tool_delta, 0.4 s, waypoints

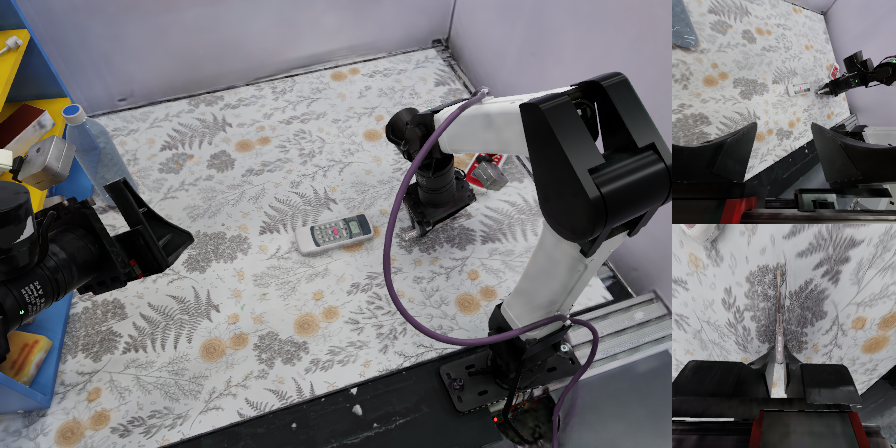R 150 685 472, 25 96 13, 39 3 -92, 12. L -216 470 303, 30 48 82, 87 -49 -3, 84. Camera 702, 0 82 57, 100 0 0

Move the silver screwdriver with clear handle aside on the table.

R498505499497497500488 L500500500500500500500
